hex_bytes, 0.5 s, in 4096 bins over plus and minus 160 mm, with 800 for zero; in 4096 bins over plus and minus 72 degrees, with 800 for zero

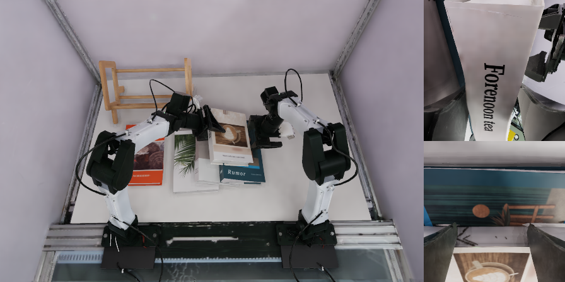R 122 877 485, -21 98 -2, 9 -1 -100, 81. L -15 837 494, 79 58 21, 58 -81 5, 51. Camera 965, -4 88 48, 100 4 0

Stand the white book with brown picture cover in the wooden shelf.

8C28316E37F881A7BD0017FE8417EE74B7FD7E0DA6
